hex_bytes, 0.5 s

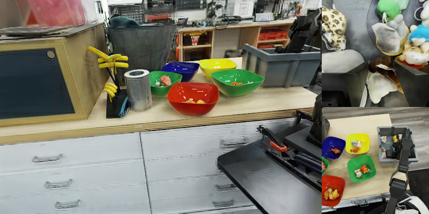R 604 335 891, -10 98 15, 99 10 1, 46. Camera 387, -3 48 87, 100 6 0

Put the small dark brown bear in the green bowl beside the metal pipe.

7F47F98057FF8057FDA8E
